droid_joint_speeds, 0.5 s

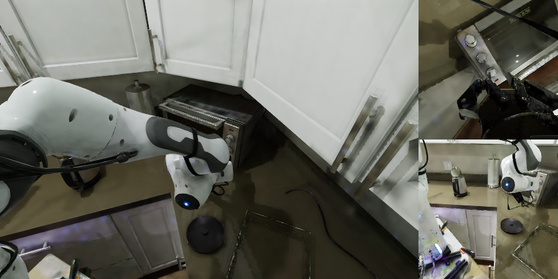R joints -20 8 -2 -129 139 137 -118, 667 -182 214, 98 10 -20, 3 84 54, 49. Camera 78 -391 726, 72 32 -61, 40 -91 0

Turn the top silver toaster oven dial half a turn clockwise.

[0.01, 0.06, 0.00, -0.02, 0.21, -0.13, 0.01, 0.44]
